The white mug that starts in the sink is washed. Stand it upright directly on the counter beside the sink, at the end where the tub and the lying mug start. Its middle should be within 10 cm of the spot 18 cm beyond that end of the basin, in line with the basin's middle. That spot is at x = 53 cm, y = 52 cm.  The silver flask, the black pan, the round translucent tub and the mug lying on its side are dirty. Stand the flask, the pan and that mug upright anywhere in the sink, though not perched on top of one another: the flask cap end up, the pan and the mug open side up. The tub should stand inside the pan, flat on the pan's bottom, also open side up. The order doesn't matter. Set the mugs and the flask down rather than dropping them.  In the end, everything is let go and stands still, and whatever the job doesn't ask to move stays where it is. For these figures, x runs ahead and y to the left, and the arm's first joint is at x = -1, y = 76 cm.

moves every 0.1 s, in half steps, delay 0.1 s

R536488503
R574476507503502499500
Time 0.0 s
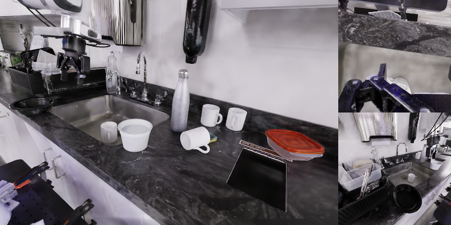C522 R415542402491598480410501544089e396436305

R627460511505502498492
R666446516506502496492
R685438517506504496488
R689436519506504496495
R686436520506504496500
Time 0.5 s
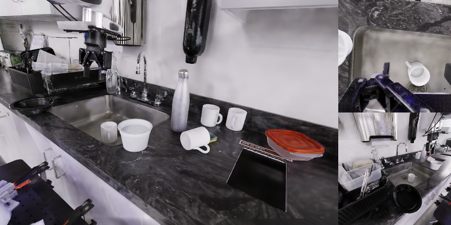C522 R446533405493599488413500549075e400436308

R684438519506504496500
R684438519506504496500
R686436520506504496500
R688438521506504496500
R688438521505504494500
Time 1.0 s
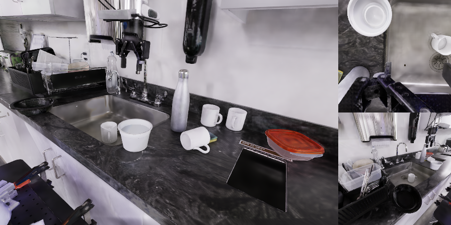C522 R476523407496600496415499553075e408437315

R690444522504502495500
R688450525503502497500
R672460527501502498500
R653470531502500501500
R615480532
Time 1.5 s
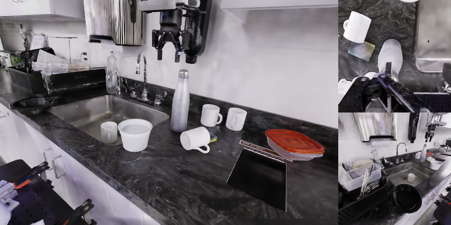C522 R511514409501600501417501556075e421442327

R586486528
R552488521
R528488515
R514488508
R506488505
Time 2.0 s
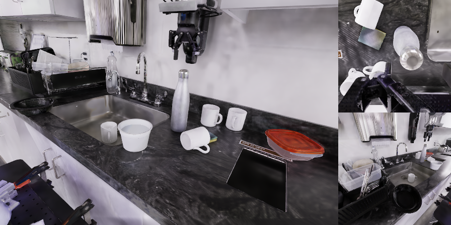C522 R519514412501600500417500556075e428446333

R505488502
R504492500
R504496500
hold
hold
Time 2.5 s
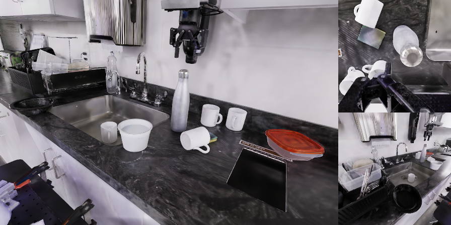C522 R520512413499600501417499555075e429446334

hold
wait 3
R501530498
R501560498
R501586498
R503600499
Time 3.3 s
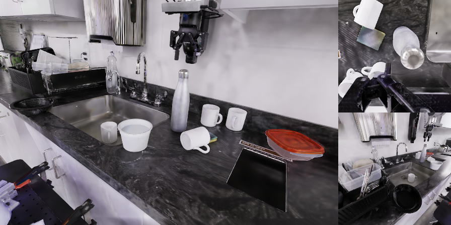C522 R520517412498600499417499555075e430447335

R502588501
R500572500
R498542499
R497522501
R497508501504500495500
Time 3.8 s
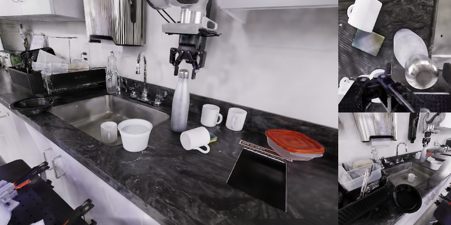C522 R521530412498600499417499555075e431448336

R497504501504500495500
R497504501
R496504500
R494502499503500497460
R492500499501500498460
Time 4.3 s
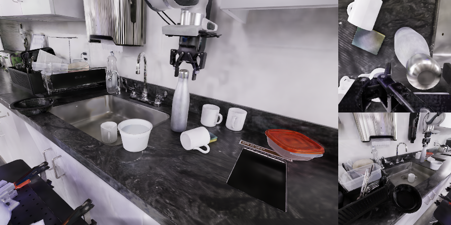C522 R521531412499600500417499555068e430448336

R492498499501500498460
R494498499501500498460
R496498500500500500460
R497500501500500500460
R502500501500500500460
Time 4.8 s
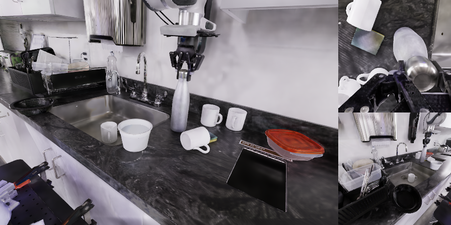C522 R520530412500600501417499555042e429447335

R502500501500500500460
R502500501500500500460
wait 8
R498482505
R492464507
R458448534
R424434556
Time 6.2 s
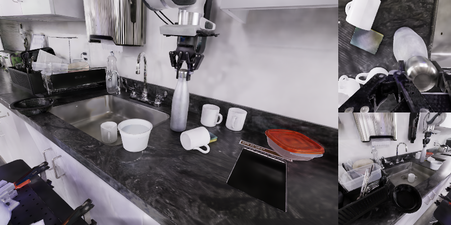C522 R518528415500600502416499554042e428446335

R386432578
R364438592
R362468592496504500490
R372496585494504499490
R400542562492506499490
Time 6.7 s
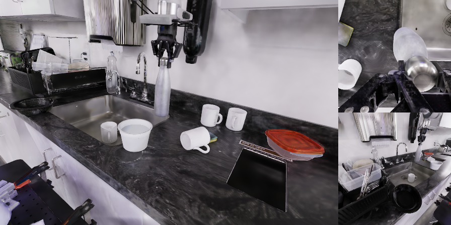C522 R495522433499600503415497553042e423445336

R422580546493506497490
R469624534495506496490
R502652529497506497490
R525654522497506497490
R535646520497504497490
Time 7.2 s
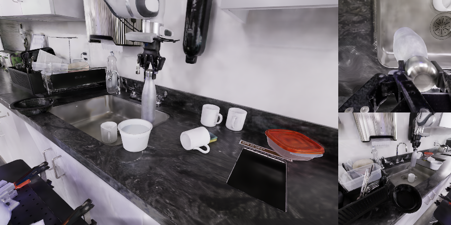C522 R485547441498600501416498554042e423448342

R532614517497504497490
R529586513
R523558508
R517540506
R514526504
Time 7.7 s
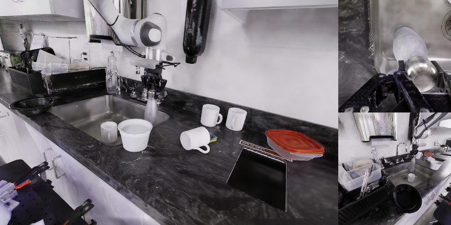C522 R488563443498600500416498555042e427453349

R511518500
R511512500
R509508500
R509502500
R509500500
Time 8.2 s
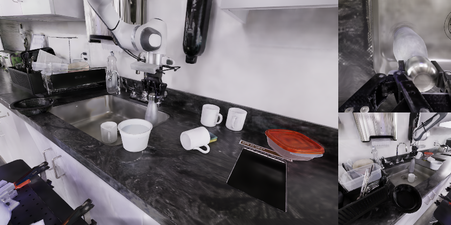C522 R488566443498600500416498555042e428454350

R509498500
R509498500
R509498500
R509498500
R509498500
R507498499
R504498500
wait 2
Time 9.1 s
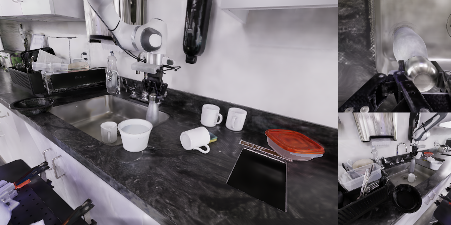C522 R489566443499600500417499555042e428454350

hold
hold
hold
hold
hold
hold
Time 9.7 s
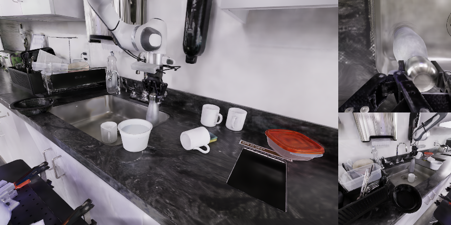C522 R489565443500600500417500555042e428454350

R500502500500500500518
R500502500500500500518
R500502500500500500518
R500502500500500500513
R499506497
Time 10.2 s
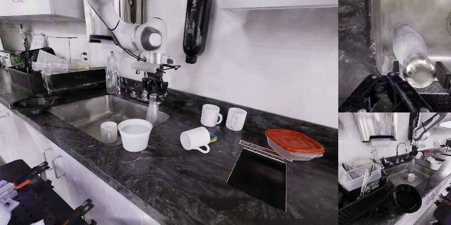C522 R490565443500600501417500555060e428455350

R497508497
R497508497
R497506497
R497506497
R497504497
hold
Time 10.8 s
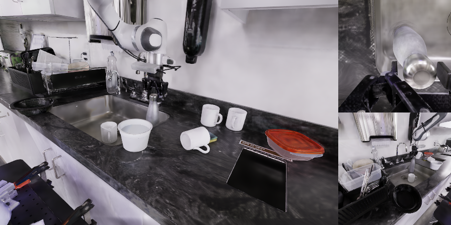C522 R489566443500600500417500555060e428455350

hold
R499470497500500500516
R501442498500500500516
R500420496500502500514
R498408490
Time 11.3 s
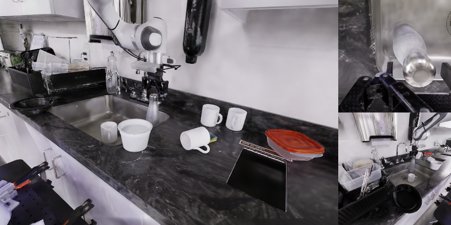C522 R490562444500600501417500555076e427453349

R507408450496506498500
R514416414495510498500
R541442376491518496509
R557466348489524495509
R577496339487530494511
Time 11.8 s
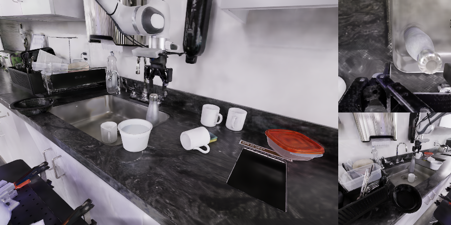C522 R497549431504600498422505562085e425448342

R587516342488532492500
R594530354488534492500
R600538365489534491500
R600538376492532490500
R601540383492530490500
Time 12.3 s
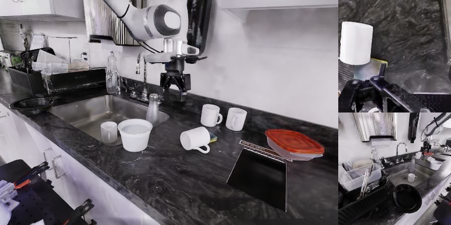C522 R517554402508599487438515577089e427446336

R590536398495524491500
R579530413496518494500
R559522437498512495500
R544516456499506497500
R524508480
